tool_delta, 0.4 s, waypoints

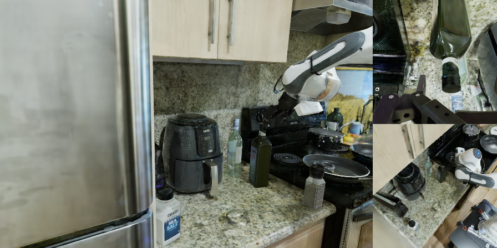R 378 205 965, -26 82 50, -87 2 -49, 87. Camera 522, 0 21 98, 100 -1 0

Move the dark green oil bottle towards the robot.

R488499508499500504501
